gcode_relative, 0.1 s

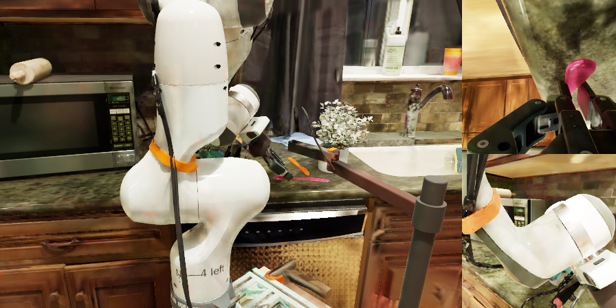R 156 -464 39, -49 -50 -72, 70 -71 2, 15. Camera -439 325 435, 70 -64 -32, -68 -73 0

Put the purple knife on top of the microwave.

G91 G1 X-0.4 Y0.0 Z-0.4 A-0.1 B-0.1 C0.1 S0.2
